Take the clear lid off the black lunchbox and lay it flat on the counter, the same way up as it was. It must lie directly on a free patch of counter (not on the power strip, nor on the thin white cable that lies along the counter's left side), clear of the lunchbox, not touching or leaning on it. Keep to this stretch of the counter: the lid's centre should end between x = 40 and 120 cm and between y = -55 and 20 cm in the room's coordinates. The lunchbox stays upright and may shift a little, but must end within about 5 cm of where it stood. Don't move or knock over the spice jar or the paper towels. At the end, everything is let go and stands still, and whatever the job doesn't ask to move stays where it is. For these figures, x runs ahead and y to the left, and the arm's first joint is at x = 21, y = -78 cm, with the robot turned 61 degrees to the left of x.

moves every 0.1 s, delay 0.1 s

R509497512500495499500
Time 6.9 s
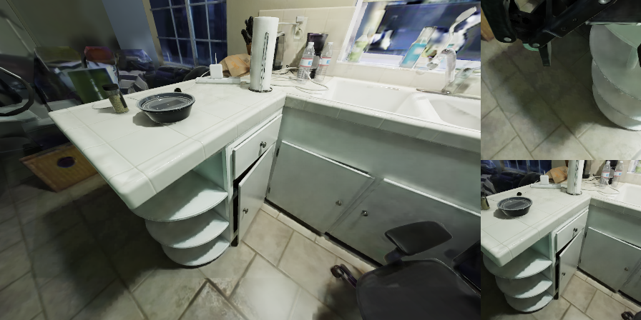C540 R385539300479598503405480478087e406438185

R517493524501490498500
R519492526501490498500
R524491534500488497500
R527492537500486496500
R531491541499484495500
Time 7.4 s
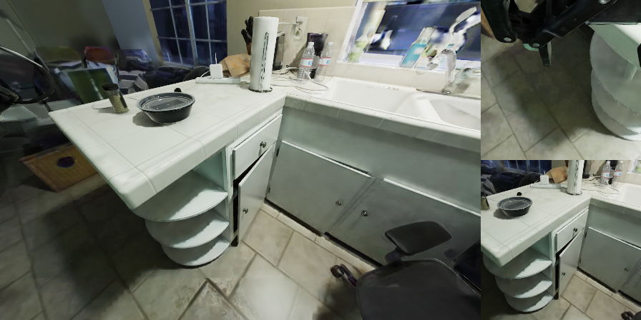C540 R390537308481598503407483466087e406437190

R524494531498488496500
R524494533498488496500
R526493535498486496500
R529491539499484496500
R523493530499488497500
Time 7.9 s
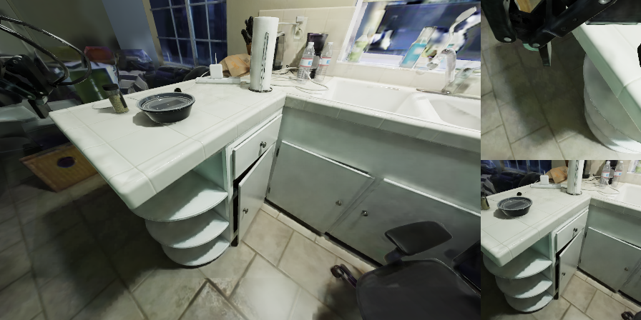C540 R399534319484599502413487452087e406434203

R524494532499488497500
R526495534499486496500
R530493539499484495500
R523494531498488496500
R524495533498488496500
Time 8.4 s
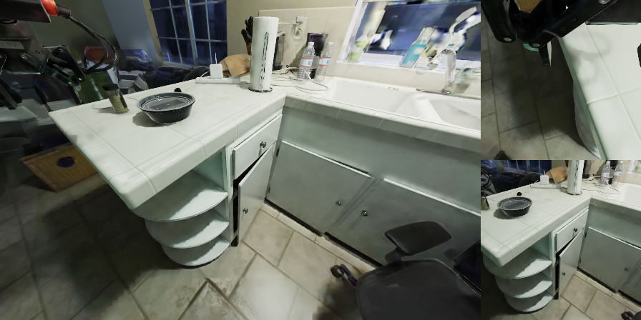C540 R408533332488599501422491438087e406434216

R525496535499486496500
R530495540499484495500
R524496530499488496500
R525497532499488496500
R527497535499486496500
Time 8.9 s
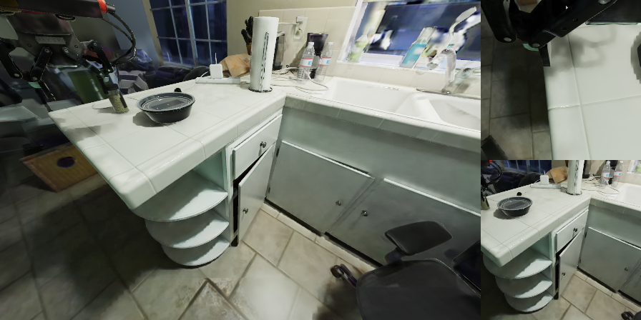C540 R415533342491600500431494428087e405435226

R531496539499484496500
R526496531499488496500
R527498533499488496500
R525499533499488496500
R525498533499488497500
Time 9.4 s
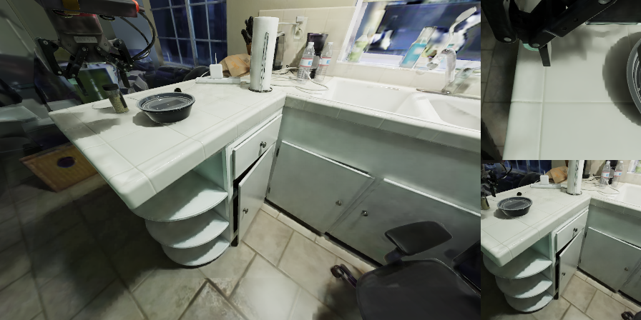C540 R423533353495600500444498417087e404438237

R524498530499489497500
R518498522499492498500
R515497519499493498500
R512497517499494499500
R512496515499494499500
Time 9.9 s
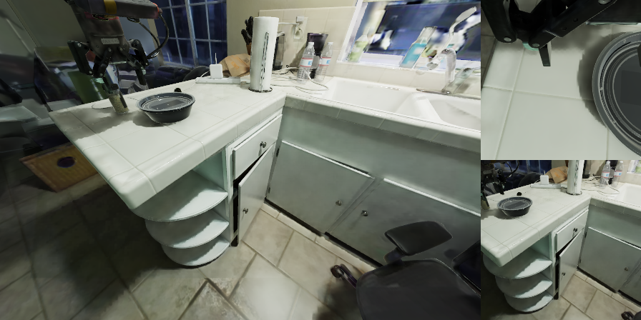C540 R429533361499600500452499412087e404441245

R511496514499495499500
R510496513499495499500
R509497512499496500500
R509497511500496500500
R509497511500496500500
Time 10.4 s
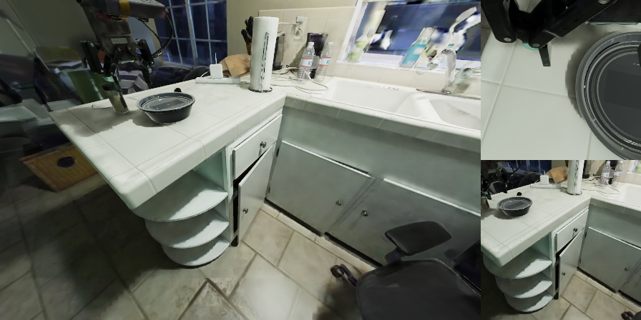C540 R432534365500600500457500410087e405443249

R507497509500497500500
R505496507
R503496505
R502496504
R502496503
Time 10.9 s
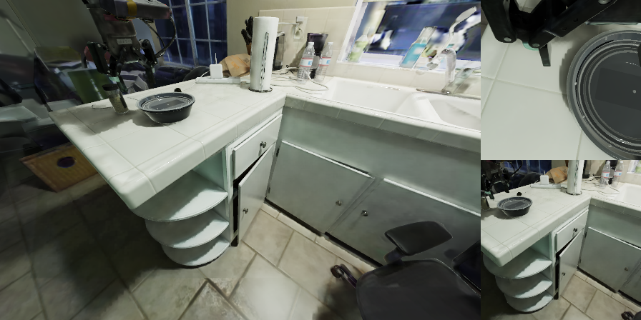C540 R433534366501600500459501409087e405444251

R502496502
R502496502
R501498501
hold
hold
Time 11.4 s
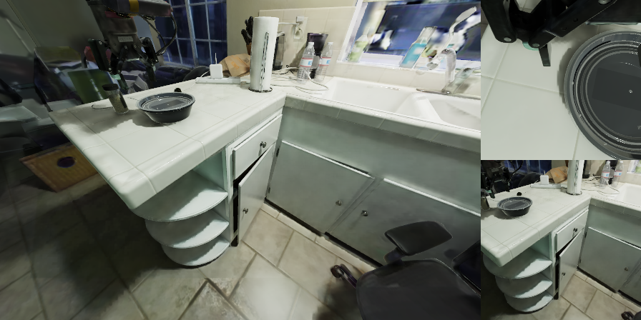C540 R434533367501600500459500409087e405444251

hold
hold
hold
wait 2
R501506493500500500460
R503512486500500500460
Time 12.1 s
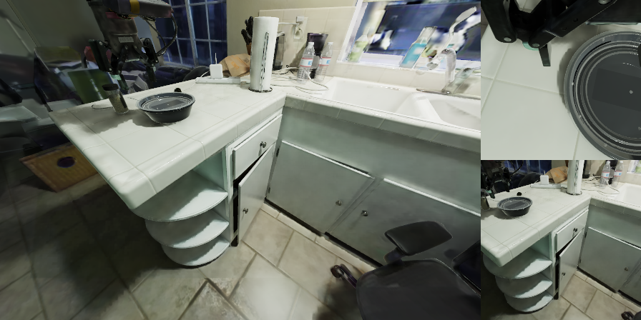C540 R434533367500600500459500409084e405444252

R502512486500500500460
R503516484500500500471
R502516486502500500481
R501514488502500500491
R500513489
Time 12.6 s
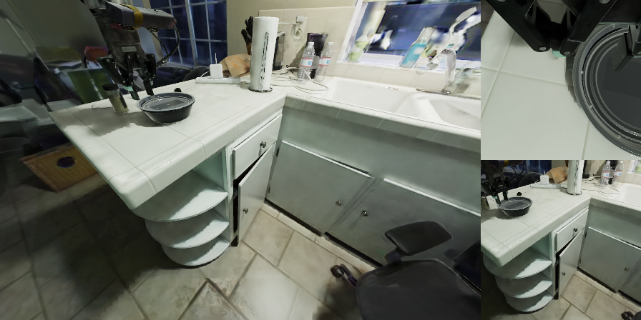C540 R435539363500600497459497409044e405444252

R499511491503499500500
R499509493503499500500
R499509494503500500500
R499506494503500500500
R499506495503500500500
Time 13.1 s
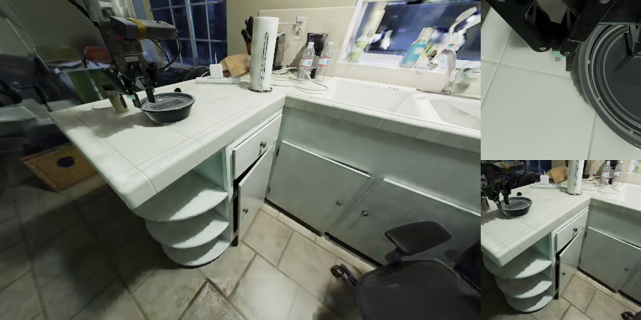C540 R435543362500600497459497409044e405444252

R499507496503500500500
R498507496503500500500
R498506497503500500500
R498504497503500500500
R499502498503500499500
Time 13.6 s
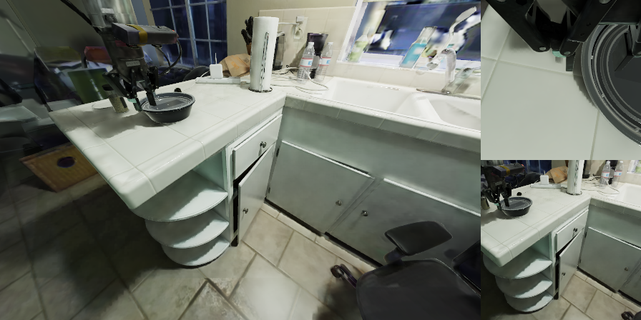C540 R435545361500600497459497409044e405444251

R499501498503500499500
R499501498503500499500
R498501497
R498501496
R497499496
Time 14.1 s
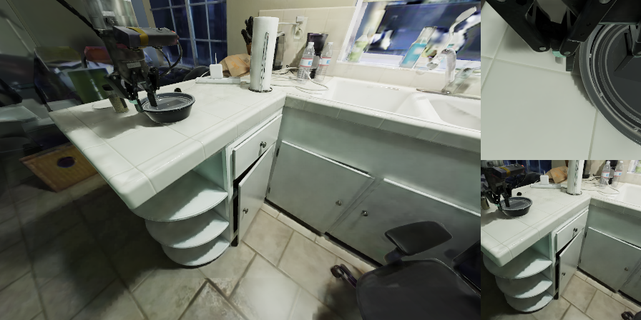C540 R435546362500600499459499409044e405444251

R497497496
R498497498
R499498499
hold
R502501501
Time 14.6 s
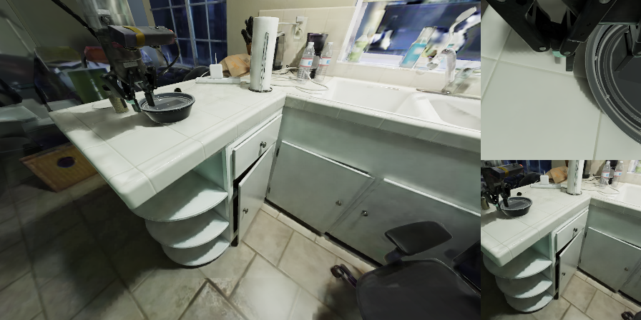C540 R434545361500600500459500409044e405443249

R502502501
R501501501
R501501502
R501501502
R501501502
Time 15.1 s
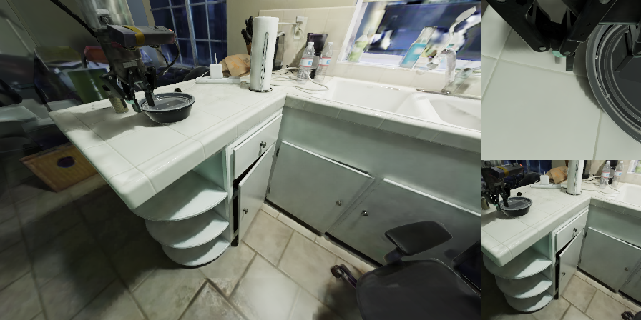C540 R435545360500600500459500409044e405443249

R501501502
R501501502
R501501502
R501501502
R501501502
R501501502
R501501502
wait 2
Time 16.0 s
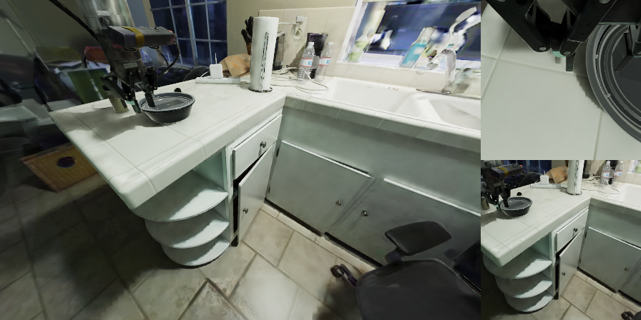C540 R435545361500600500459500409044e405443249

hold
hold
R500499500500500501460
R500499499500500501460
R500500499500500501460
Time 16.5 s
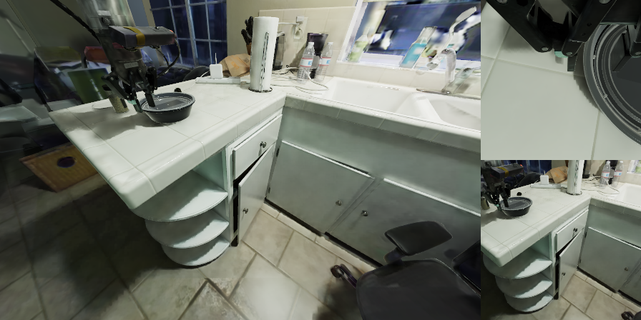C540 R435545361501600500459500409030e405443250

R500500499500500501470
R499500499500499501480
R499500499500499501484
R499500499500499501485
R499500499500499501485
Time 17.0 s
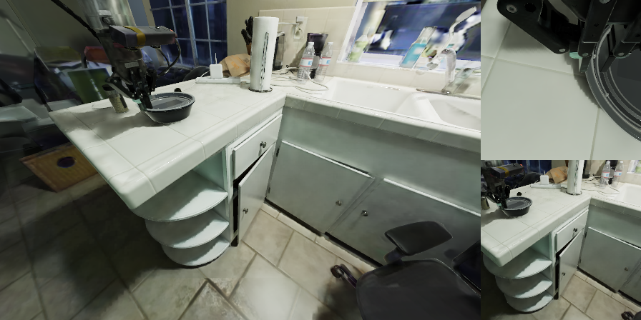C540 R435545361501600500459500409016e405443250

hold
hold
hold
hold
hold
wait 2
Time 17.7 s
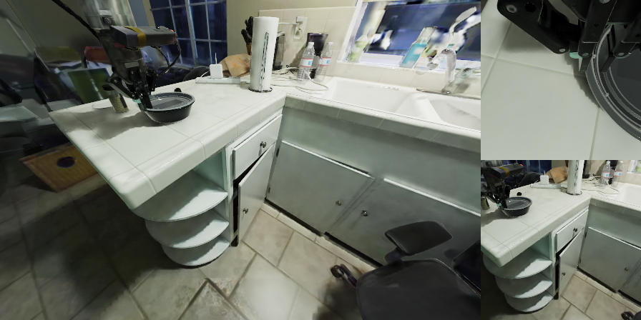C540 R435545361500600500460500408016e405443249

hold
R499496499
R499491499
R499482499
R499474499
R499469499
R500468498
R500476498
R501484497
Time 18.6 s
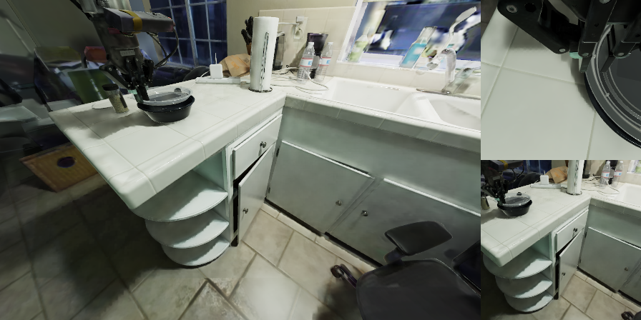C540 R435537362499600500460500408016e405443248

R501491497
R502494497
R502495498
R502495498
R502495498
R502496498
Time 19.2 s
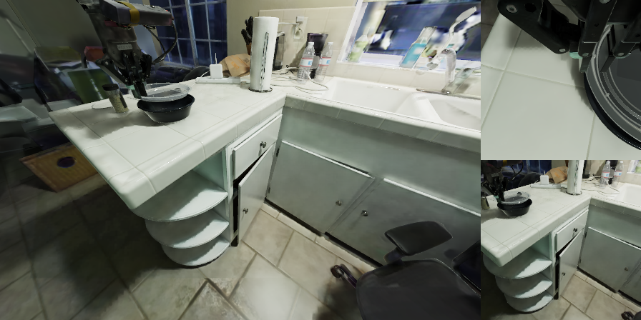C540 R434536361499600500460500408016e405442247

R502497498
R502498499
hold
hold
hold
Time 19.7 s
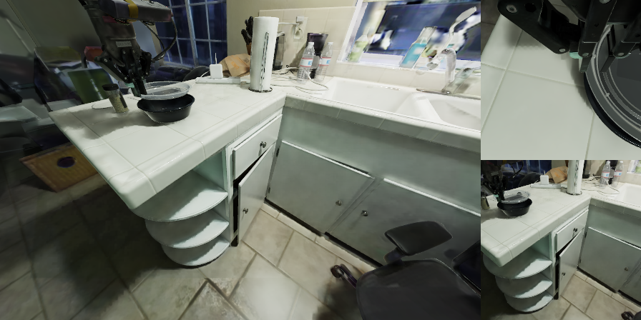C540 R435535361500600500460500408016e406442247

hold
hold
hold
R509501507
R519501513
R531501522500498500490
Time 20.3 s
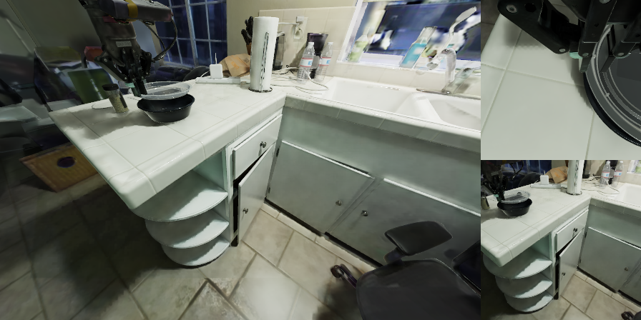C540 R436534361500600500459500409016e406443248

R539502529500497500490
R538504532500496500490
R537506535500496501490
R536506538500496501490
R537506540500495502490
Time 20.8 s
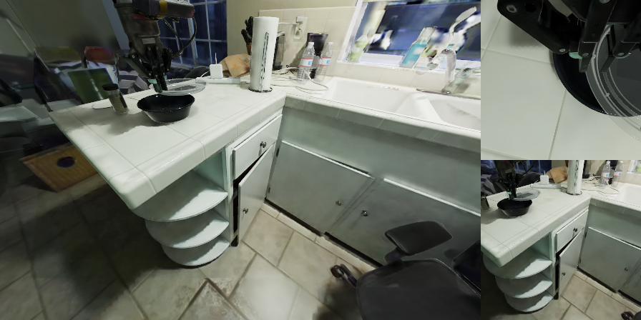C540 R451533368502600500460501408016e409447255

R527505533500496502490
R528505533501496502490
R530505535501495502490
R534504538501495502490
R526504532501495502490
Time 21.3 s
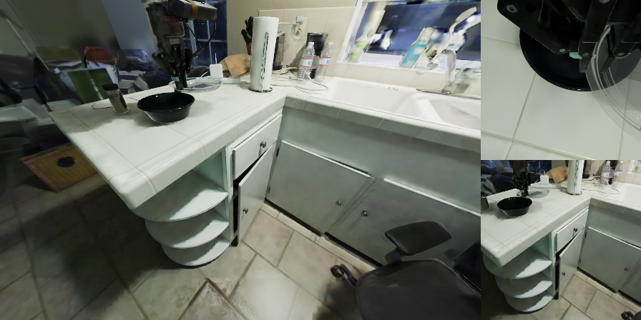C540 R463533377502600500462500407016e415456266

R528507534501495502490
R529508536501495502490
R528507536502495502490
R529514536503495501490
R527520534505495500490
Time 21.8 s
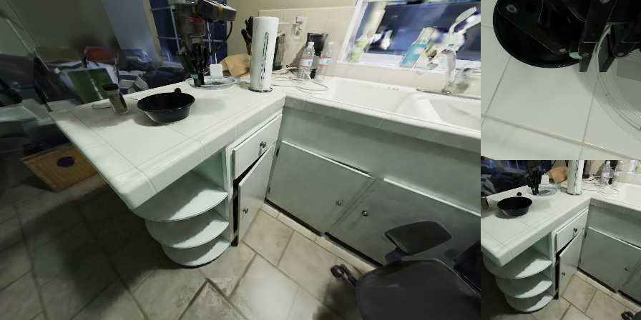C540 R475534384502600500464500407015e422469275

R519529529504495500490
R511535524503495501490
R504528520503496501490
R500527517502496501490
R498524516502496501490
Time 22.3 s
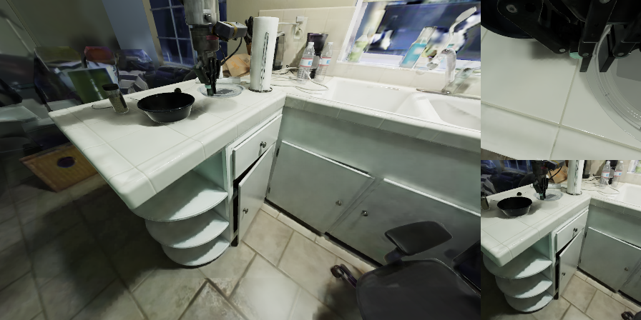C540 R480543388502600500465500406015e427479280

R498523514502497502490
R498523513502497502490
R499521513503497502490
R499518512503497502490
R498516513504497501490
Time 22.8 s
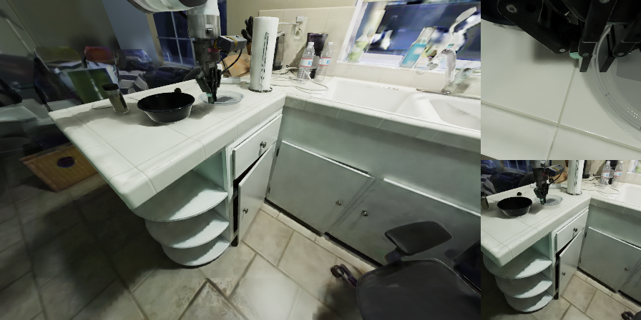C540 R480550389501600498465499406015e427483281

R498515513504497501490
R497515512504497501490
R497516510503497501490
R497514509503497501490
R497512509503497501490
